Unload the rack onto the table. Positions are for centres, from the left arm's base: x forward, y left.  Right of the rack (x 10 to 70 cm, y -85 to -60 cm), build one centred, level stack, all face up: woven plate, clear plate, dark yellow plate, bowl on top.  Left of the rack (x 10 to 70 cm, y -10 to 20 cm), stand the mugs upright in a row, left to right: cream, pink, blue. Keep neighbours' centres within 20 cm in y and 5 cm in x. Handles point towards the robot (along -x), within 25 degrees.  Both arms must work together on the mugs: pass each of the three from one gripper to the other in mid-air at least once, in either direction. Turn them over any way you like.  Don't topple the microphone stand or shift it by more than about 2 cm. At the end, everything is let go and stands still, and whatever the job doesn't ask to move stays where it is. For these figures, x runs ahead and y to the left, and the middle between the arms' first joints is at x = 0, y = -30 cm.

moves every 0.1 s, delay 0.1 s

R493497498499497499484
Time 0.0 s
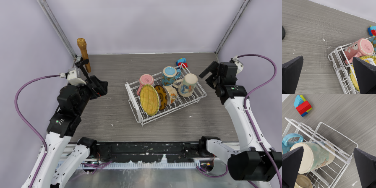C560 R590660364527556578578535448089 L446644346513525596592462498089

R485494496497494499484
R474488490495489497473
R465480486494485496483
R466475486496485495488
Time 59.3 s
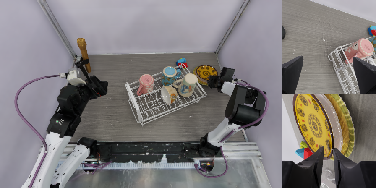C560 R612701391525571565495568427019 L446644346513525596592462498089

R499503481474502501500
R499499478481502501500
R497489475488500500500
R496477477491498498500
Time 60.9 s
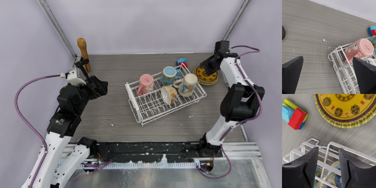C560 R594679394514584553557537426037 L446644346513525596592462498089

R500499491494495498500
R502501491495498499500
R502500493496500500500
R502498495
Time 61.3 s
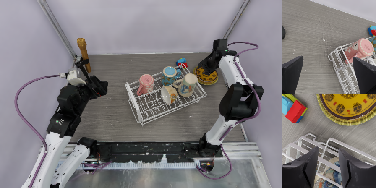C560 R593679393513585551563532430037 L446644346513525596592462498089

R502497497
R501497499
hold
hold
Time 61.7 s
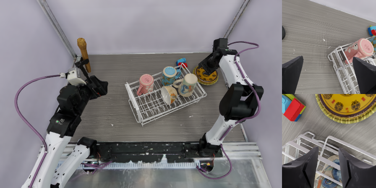C560 R593678392513586549563531429037 L446644346513525596592462498089

hold
hold
R491492503500492498500
R481485505500485495500
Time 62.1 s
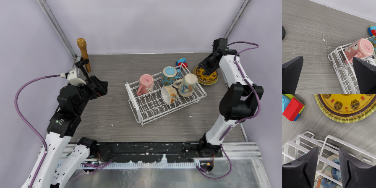C560 R593678391513586549563531429037 L446644346513525596592462498089

R471478507500478493500
R462477505499473493500
R458480501497471493500
R459484497496471493500
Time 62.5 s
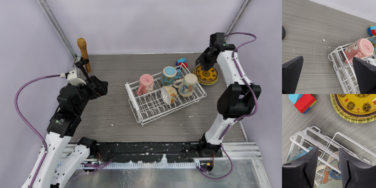C560 R585671395509585553577528442037 L446644346513525596592462498089

R459487494495471492500
R457488492496471492500
R456489490496470492500
R456491488496471493500
